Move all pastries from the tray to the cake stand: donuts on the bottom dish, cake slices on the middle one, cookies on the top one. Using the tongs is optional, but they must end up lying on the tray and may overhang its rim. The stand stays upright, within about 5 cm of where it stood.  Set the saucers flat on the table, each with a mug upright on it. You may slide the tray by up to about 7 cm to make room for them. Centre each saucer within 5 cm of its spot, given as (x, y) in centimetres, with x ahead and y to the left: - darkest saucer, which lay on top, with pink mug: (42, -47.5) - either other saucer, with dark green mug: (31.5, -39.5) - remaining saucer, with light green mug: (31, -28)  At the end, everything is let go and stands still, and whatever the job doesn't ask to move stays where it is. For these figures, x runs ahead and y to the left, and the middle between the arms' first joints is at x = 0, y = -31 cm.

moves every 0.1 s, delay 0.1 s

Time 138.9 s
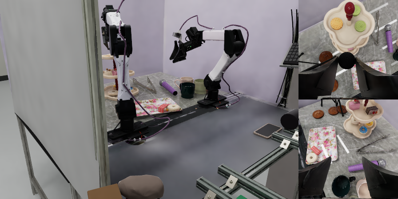C522 R533588639407533485485502599087 L445567624489564576598496517045

L495519545500503499500
L496517544501503499500
L498519534
L501521525
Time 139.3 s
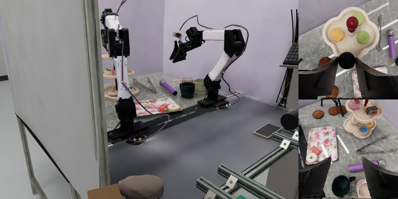C522 R533588639407533485485502599087 L441572636489564576598496517045

L503521517
L504520515501502499500
L503522514
L503520514502502499500
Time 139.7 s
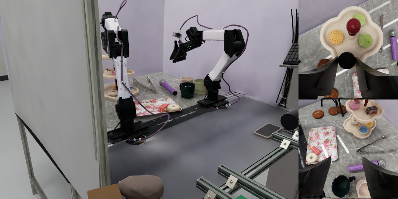C522 R533588639407533485485502599087 L441576638490565575598496517045

L503512513503502499500
L503507510503502500500
L504506506
L504505506502502499500
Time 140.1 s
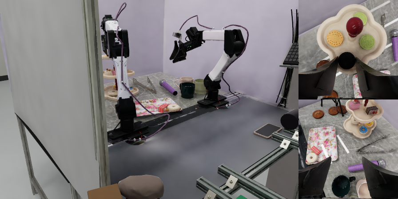C522 R533588639407533485485502599087 L441580640490566575598496517045

L504503506502502499514
L504502506502502499511
L504501506502502499509
L504501504
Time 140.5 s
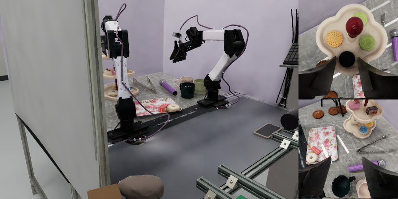C522 R533588639407533485485502599087 L441581641490566575598496517056

L503501503
L502501502
L502499501
hold
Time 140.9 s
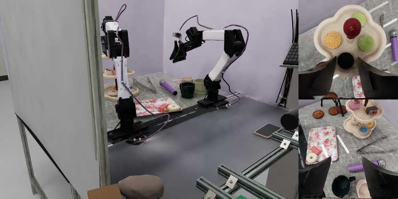C522 R533588639407533485485502599087 L441581642492565576599495515056

hold
hold
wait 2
R500511495498510495500 L499492497
R499521490496520490500 L500484495
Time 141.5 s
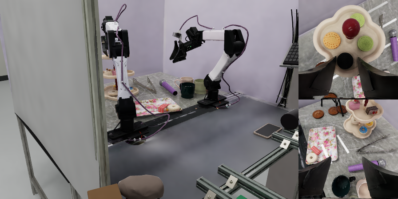C522 R533588639407534485485503599087 L442581642492565576599495515056

R497531476496527487500 L501476489
R496532470497532487500 L502473484
R494529471498534490500 L504483470
R492528476498536491500 L506489457496500499500
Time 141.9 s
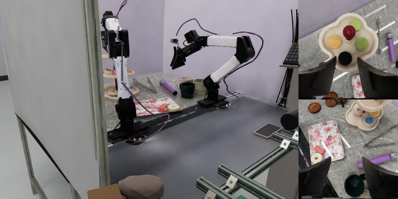C522 R532596627410544493495506600087 L442574641491562578599495515056

R489527476496538493500 L507487445497500499500
R487527473495539494500 L508479440
R485531462494539493500 L507476441505505501500
R484534455493539493500 L505483442508509502500
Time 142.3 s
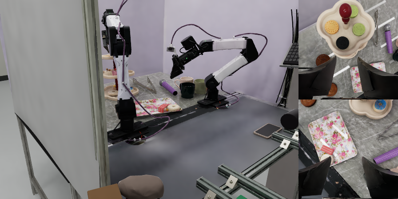C522 R530606606418557505513509599087 L447570627494564576599494514056

R484537451494537491500 L502503436511518502510
R484532449496535491500 L501515434516526503510
R483520457498531495496 L500522430520532505515
R484512463500527498500 L501521431523535507508
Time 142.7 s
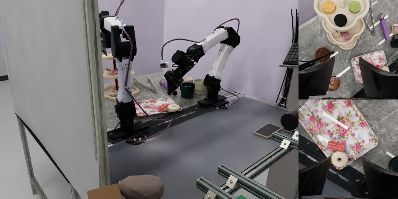C522 R528622588434573518532506594087 L448572607502560580600492504065

R489507478502521500500 L502520432524535508513
R492504488504516500500 L504524431523534507508
R496499500505511501500 L504526440518528505510
R497494506505508503500 L506527447513523501505
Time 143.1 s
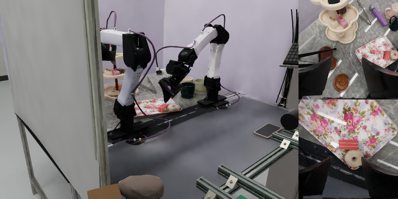C522 R524629575445579528550504587083 L442581581520543588597500478080

R497492508505505504500 L510522462509518498505
R497491508505503504500 L511517472506514495500
R496491507506503504500 L511512481504510493500
R496491507506502504500 L510507485504507492500
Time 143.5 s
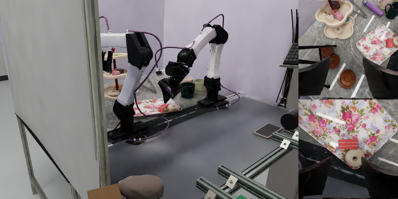C522 R524629575447579530553504585083 L440587569530538587593507465085

R496492506505502504500 L509502490503505492500
R497495506504501503500 L508498494503503493500
R499497505503501502500 L508495498503502494500
R499498502 L506493498503501494500
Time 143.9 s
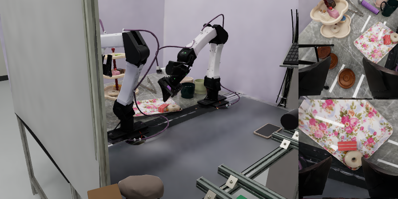C522 R524628576445576534554502584083 L441589567535537586592506461085

L505494499502501494500
L505494498502500493500
L504495499501500493500
L504497499501500494500
